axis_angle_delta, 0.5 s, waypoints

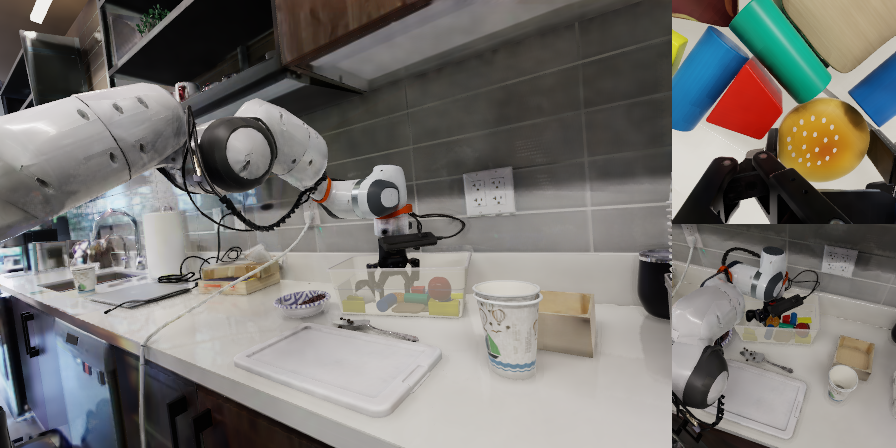R 790 -71 14, 2 4 -100, -78 62 1, 68. Camera 11 -502 268, 79 61 -5, 61 -79 -11

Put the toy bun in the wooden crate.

position: -2.2 -2.4 13.3; rotation: 0.02 -0.01 -1.00 11.6; gripper: 2.8
